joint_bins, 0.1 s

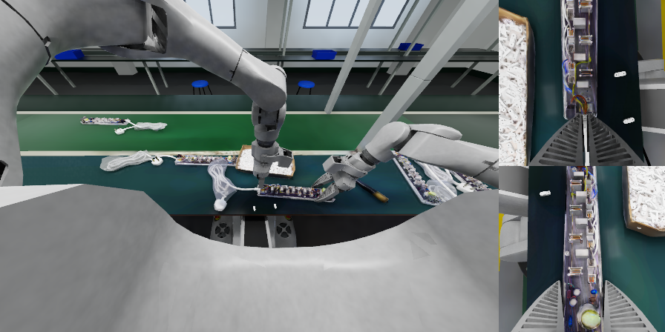R joints -104 -79 5 -123 12 -31 67, 97 -279 19, 4 34 -94, 99 -10 0, 62. L joints -23 7 119 -104 -88 61 -12, 115 -26 54, 0 1 -100, -99 11 0, 6. Base. Head 0 48. Camera -236 26 568, 67 0 -74, 0 -100 0

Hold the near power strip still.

128 128 128 128 128 128 128 110 129 128 128 128 128 128 129 3 128 128 128 128 128
